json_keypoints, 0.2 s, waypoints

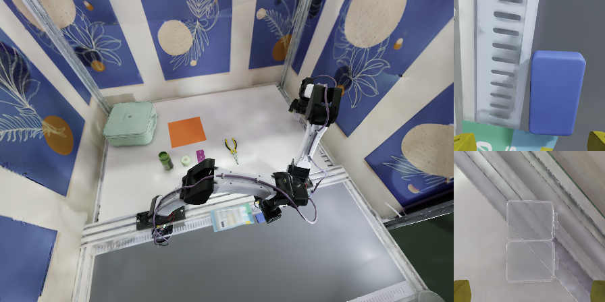R 396 -528 47, 28 -26 -92, -66 -75 1, 63. L -96 -120 59, 4 2 -100, -99 -15 -5, 59. Camera -272 89 813, 55 -14 -83, -25 -97 1
{"right": {"points": [361.5, -496.4, 157.8, 423.1, -496.6, 46.7, 367.9, -558.7, 47.3]}, "left": {"points": [-100.9, -122.3, 178.4, -134.9, -126.2, 56.7, -56.4, -114.3, 60.3]}}

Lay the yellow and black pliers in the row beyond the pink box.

{"right": {"points": [361.3, -496.2, 159.4, 423.6, -496.2, 48.5, 367.6, -559.3, 49.1]}, "left": {"points": [-106.3, -123.8, 174.4, -145.4, -126.4, 54.1, -65.2, -117.5, 54.9]}}
